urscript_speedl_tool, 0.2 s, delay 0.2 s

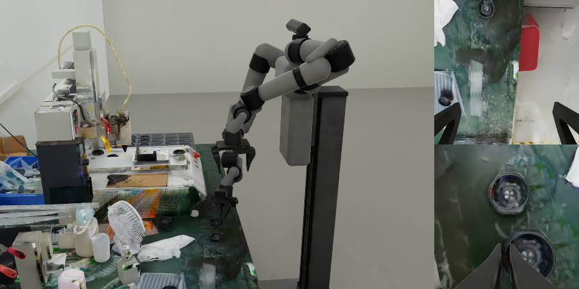R 17 896 1609, -12 79 -60, -98 0 20, 8. L 54 618 1459, 4 100 -1, 99 -4 13, 89. Camera 931, 0 34 94, 100 0 0

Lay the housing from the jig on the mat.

speedl(in_tool([-0.015, 0.001, 0.021, 0.00, 0.00, 0.00]), a=5) # right
rq_move(255) # right
speedl(in_tool([0.000, 0.000, 0.000, 0.00, 0.00, 0.00]), a=5) # left
rq_move(2) # left
